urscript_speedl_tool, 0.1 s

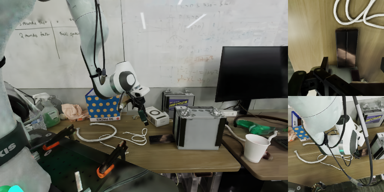R 11 350 601, 35 94 2, -5 -1 100, 88. Camera 492, 0 31 95, 100 1 0

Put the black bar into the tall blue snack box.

speedl(in_tool([0.013, -0.005, 0.111, -0.03, -0.09, -0.04]), a=5)
rq_move(0)
